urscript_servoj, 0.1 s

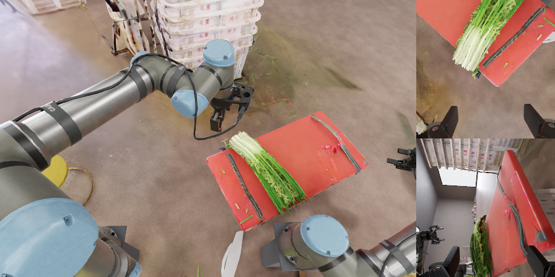R joints -152 -155 -52 -141 140 -85, 346 -842 91, 40 90 -15, 0 -16 -99, 88. L joints -126 -95 -96 -70 89 76, 375 -82 315, 9 -13 -99, -92 37 -13, 88. Camera -118 -1 970, 54 -3 -84, -2 -100 3
servoj([-2.6450, -2.6977, -0.9108, -2.4647, 2.4490, -1.4749]) # right
rq_move(0) # right
servoj([-2.1906, -1.6605, -1.6805, -1.2189, 1.5483, 1.3329]) # left
rq_move(0) # left

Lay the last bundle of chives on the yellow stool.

servoj([-2.6659, -2.9334, -0.6676, -2.6643, 2.4360, -1.5712]) # right
servoj([-2.2885, -1.8112, -1.5592, -1.2501, 1.5684, 1.5030]) # left
